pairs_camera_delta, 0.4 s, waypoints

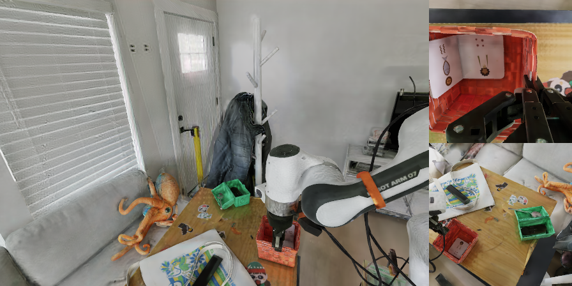R 200 326 646, 9 90 42, -37 43 -83, 5. Camera 635, -6 -93 -37

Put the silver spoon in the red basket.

position x=-2 y=-1 z=+4 rotation rx=+1.9 ry=-0.2 rz=-0.6 grip=+29
